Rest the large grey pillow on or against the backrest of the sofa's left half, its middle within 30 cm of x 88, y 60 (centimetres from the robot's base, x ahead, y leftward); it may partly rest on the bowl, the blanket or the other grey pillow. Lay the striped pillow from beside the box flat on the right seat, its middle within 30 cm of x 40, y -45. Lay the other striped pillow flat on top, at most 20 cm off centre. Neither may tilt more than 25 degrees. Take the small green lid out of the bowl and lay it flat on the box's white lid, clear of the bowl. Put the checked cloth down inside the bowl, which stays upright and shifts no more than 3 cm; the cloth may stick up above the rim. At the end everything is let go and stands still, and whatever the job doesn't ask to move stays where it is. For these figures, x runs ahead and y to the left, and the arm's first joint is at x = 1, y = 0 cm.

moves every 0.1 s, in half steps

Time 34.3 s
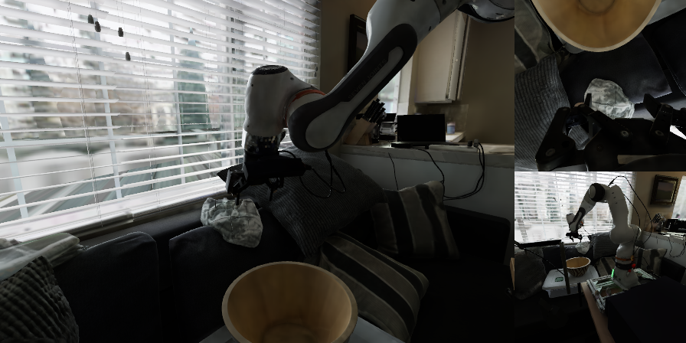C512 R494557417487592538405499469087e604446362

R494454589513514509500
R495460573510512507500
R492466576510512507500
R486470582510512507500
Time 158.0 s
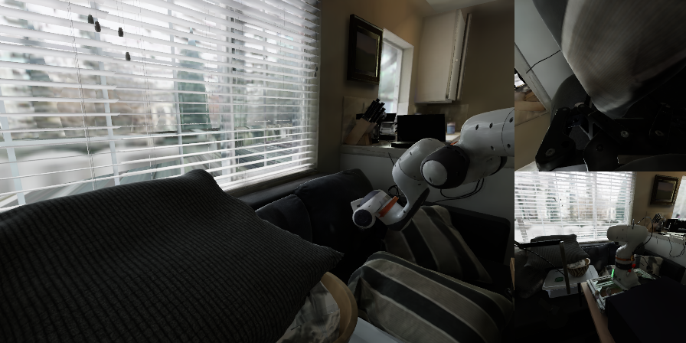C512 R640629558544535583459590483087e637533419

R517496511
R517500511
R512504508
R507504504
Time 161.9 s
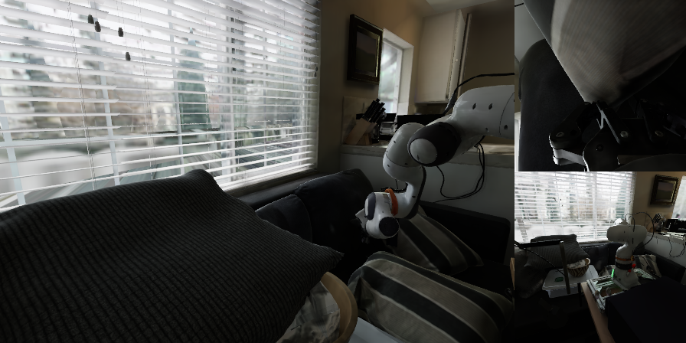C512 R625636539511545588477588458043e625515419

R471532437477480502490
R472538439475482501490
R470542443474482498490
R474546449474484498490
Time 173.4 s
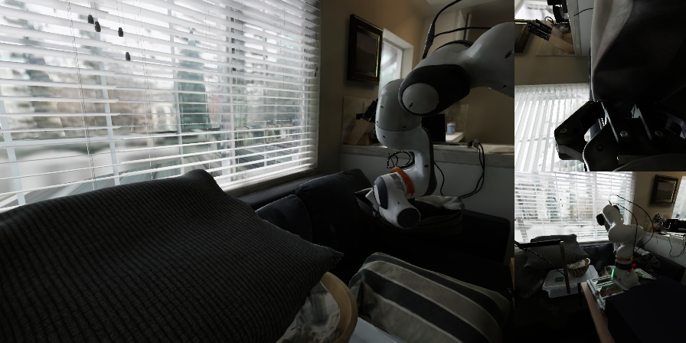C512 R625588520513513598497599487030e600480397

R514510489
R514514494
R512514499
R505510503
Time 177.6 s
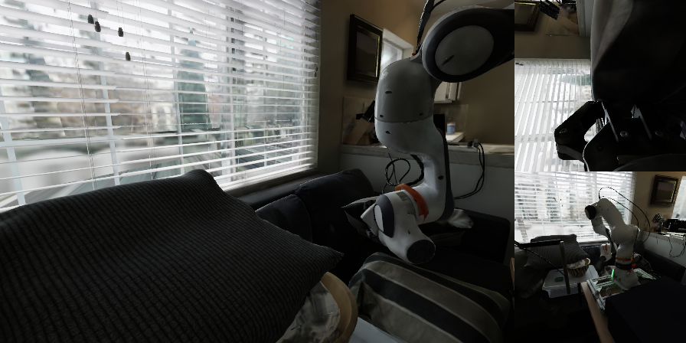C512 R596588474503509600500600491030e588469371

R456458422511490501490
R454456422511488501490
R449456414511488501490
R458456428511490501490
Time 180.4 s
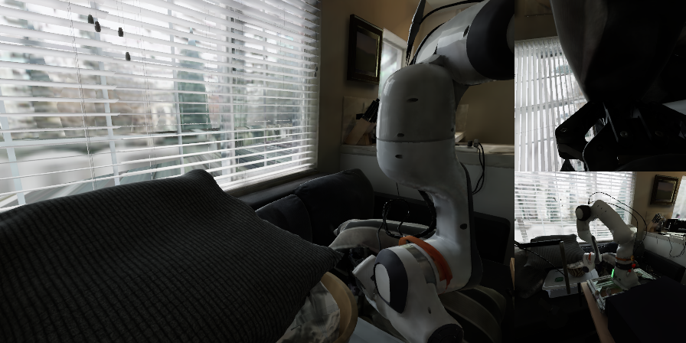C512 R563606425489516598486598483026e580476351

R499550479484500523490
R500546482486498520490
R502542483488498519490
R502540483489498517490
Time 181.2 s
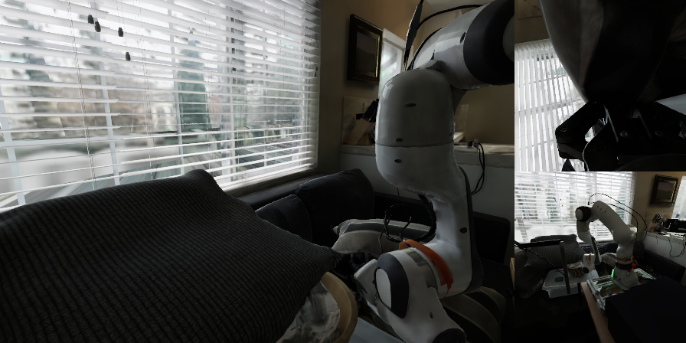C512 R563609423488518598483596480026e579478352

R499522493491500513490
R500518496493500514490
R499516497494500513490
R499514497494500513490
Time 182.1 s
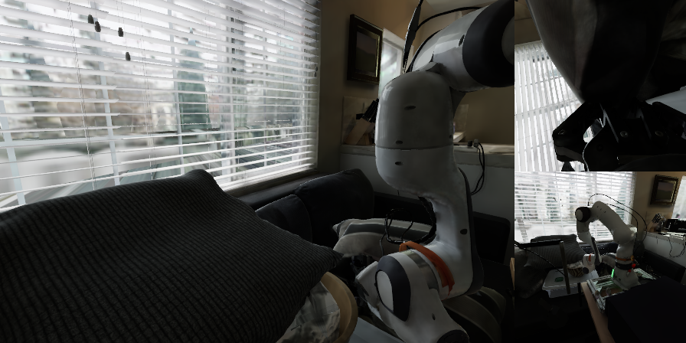C512 R563612422487521597480595476040e579478352

R500502504498500508540
R501494507502500505533
R501490507503500504524
R499488506502500501514
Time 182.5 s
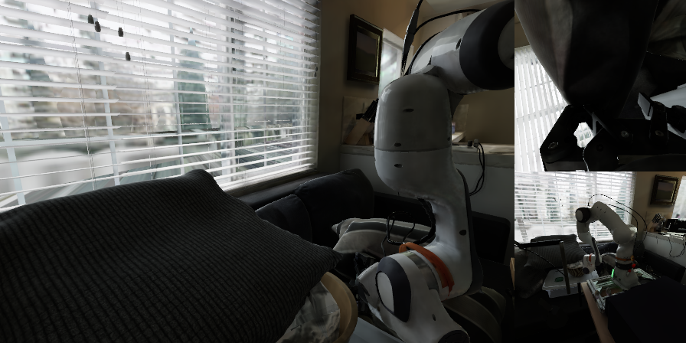C512 R563613422487522597477594475076e579479352

R498488504503500499505
R498488504
R499488502
R499488502
R499490502
R497490501
R498492499
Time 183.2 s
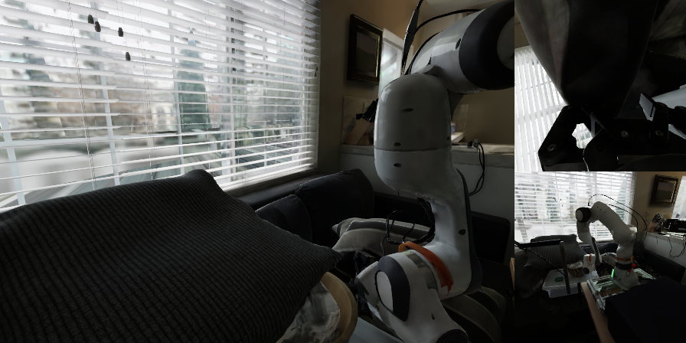C512 R563612423487521597477594476078e579479352

R499492497
R501494498
R502496496
R504498497
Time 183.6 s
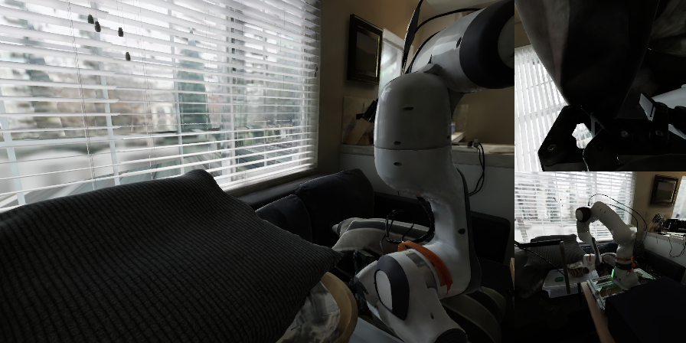C512 R563612423486521597477594476078e579479352

R504498497
R504498497
R504498497
hold
hold
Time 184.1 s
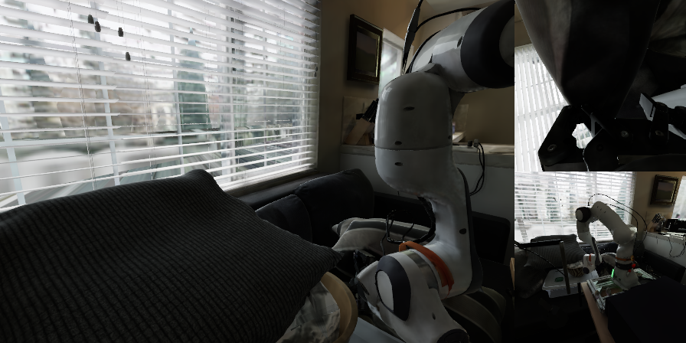C512 R563612422486521597478595476078e579478352

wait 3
R501488498
R501478494
R502468492500502500508
R501462489500502500508
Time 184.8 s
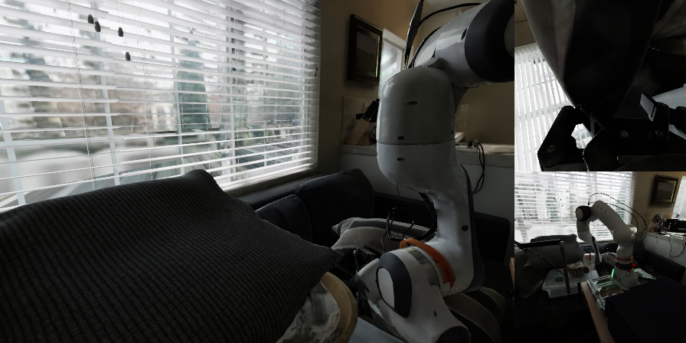C512 R563609422486521597477595476084e580476352

R502470492500500500506
R501482494
R504492496
R504498497
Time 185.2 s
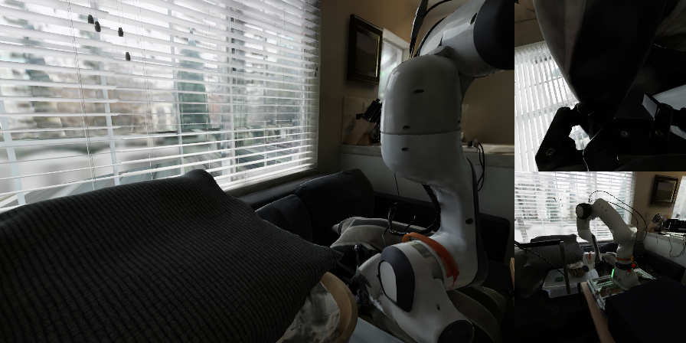C512 R563606421486521597477595477087e581473351

hold
hold
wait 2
R498494472
R497486447
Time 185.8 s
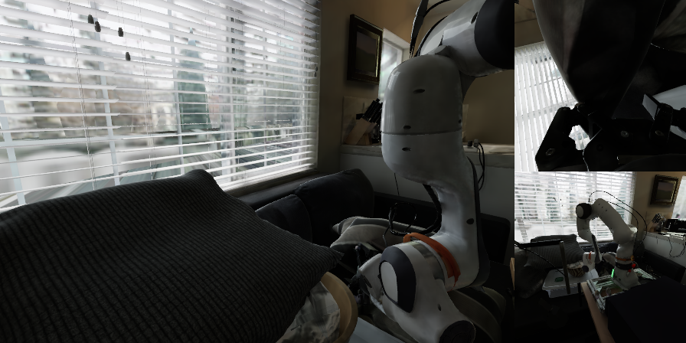C512 R563606420486521597477594476087e581473350

R496480422
R495474411
R498458419495502497500
R500444433489504495500
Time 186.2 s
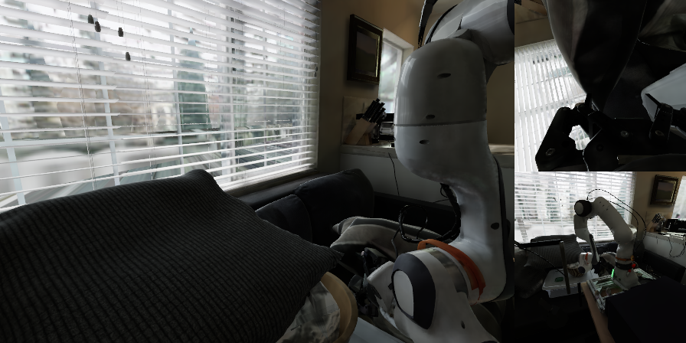C512 R562603407487522597478594476087e583468345

R501410458478512489500
R503384477467516486500
R504368488457520483500
R507356495450520484500
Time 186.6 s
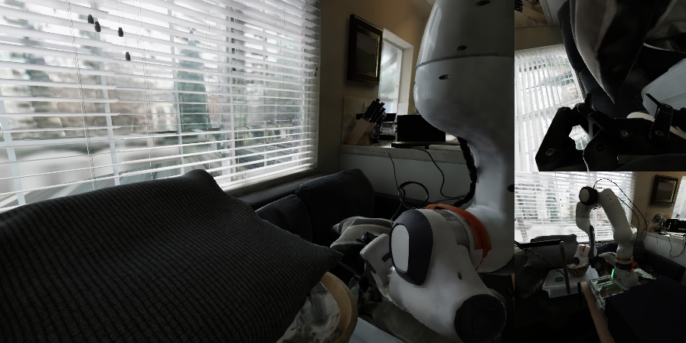C512 R561588402497534594483592466087e596452346

R512352495448520483500
R512352490450518484500
R512356486450516484500
R506360483452516485500
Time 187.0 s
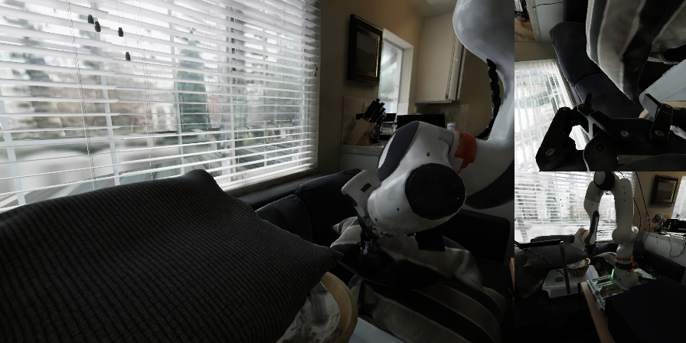C512 R562569402511552584486585449087e619434348

R504404487464510491500
R499446493479502498500
R499486497488500501500
R501508498493500501500
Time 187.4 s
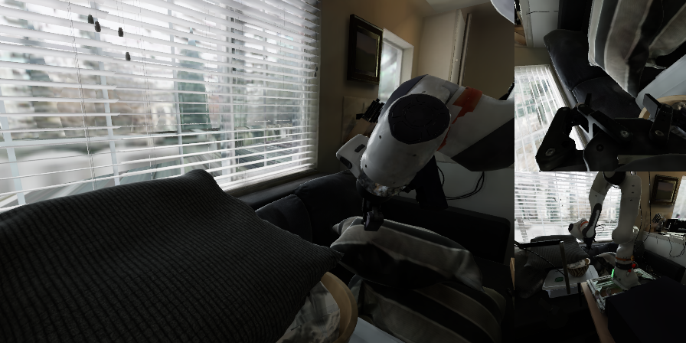C512 R564556400517562576487578439086e635428346

R498514499
R493512501
R492508503
R492506503
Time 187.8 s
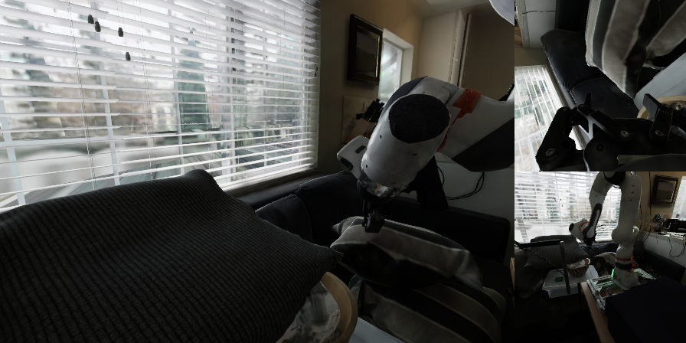C512 R564557400516564575487577438086e635428346

R493504501
R494502499
R494502499
R495502502
R495500502
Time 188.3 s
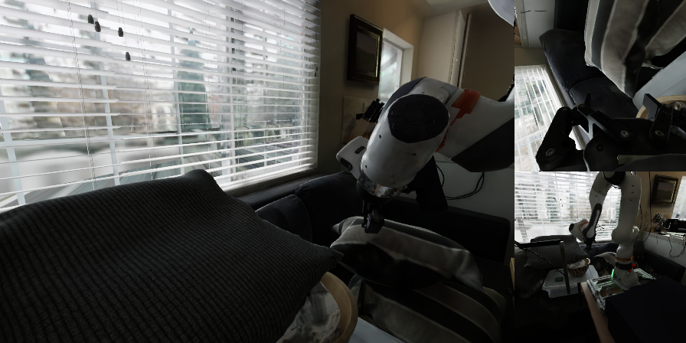C512 R563557400516564575487577437086e635428346

R496500503
hold
hold
hold
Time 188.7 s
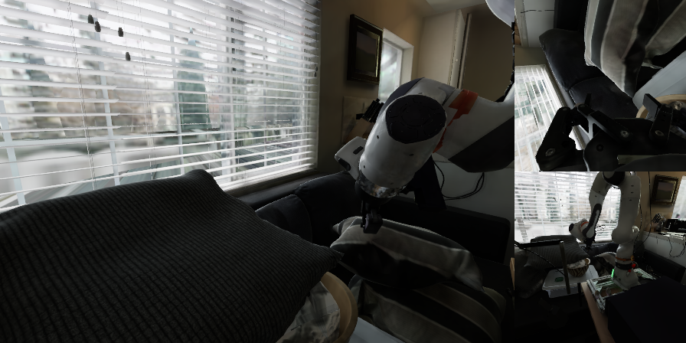C512 R563557400516564575487576437086e634429346

hold
hold
hold
hold
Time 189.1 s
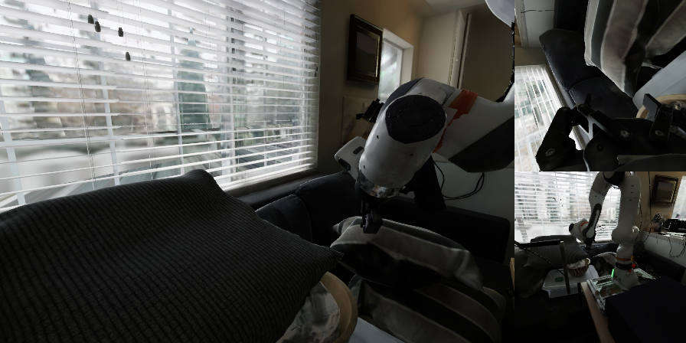C512 R563557400516564575487576437086e634429346

hold
hold
hold
hold
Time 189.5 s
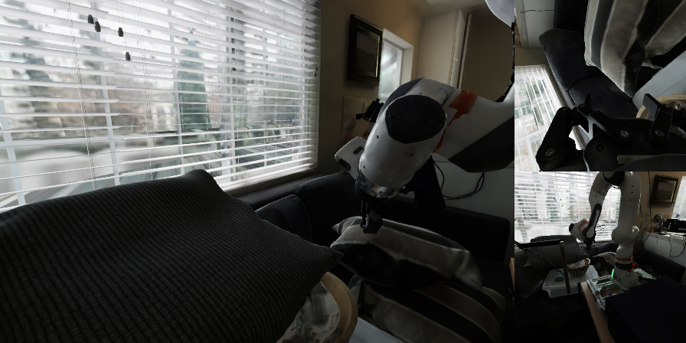C512 R563557400516564575487576437086e634429346

hold
hold
hold
hold
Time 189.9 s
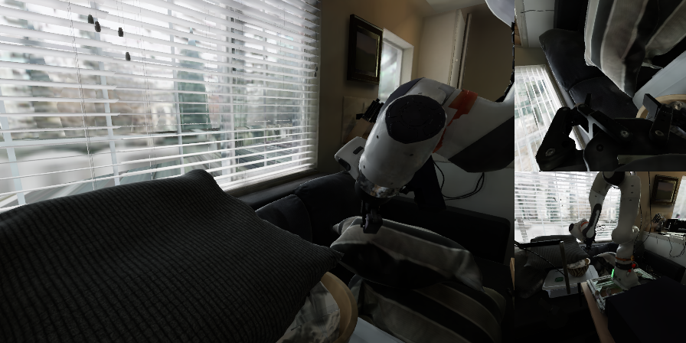C512 R563557400516564575487576437086e634429346

done
